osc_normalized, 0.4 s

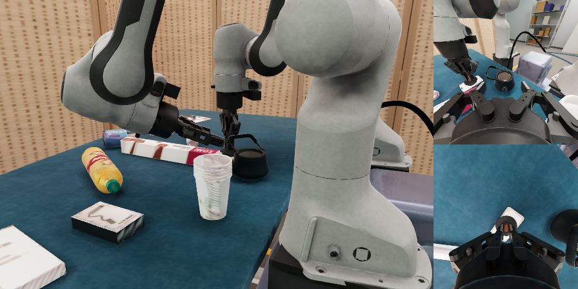R 329 -94 39, 0 0 -100, -67 74 0, 12. L 281 100 114, -59 -70 -41, -76 65 0, 85. Camera -56 749 325, 43 -85 -30, -89 -45 -1

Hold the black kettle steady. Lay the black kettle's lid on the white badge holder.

[0.001, 0.002, -0.002, 0.000, 0.000, 0.000, 0.99, 0.019, 0.021, 0.053, 0.000, 0.000, 0.000, -1.00]
